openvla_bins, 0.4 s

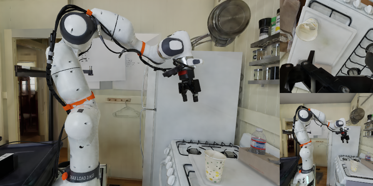R 251 44 735, 15 99 0, -24 3 97, 87. Camera 476, 4 -100 -7

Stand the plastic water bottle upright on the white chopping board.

211 138 133 140 137 105 255
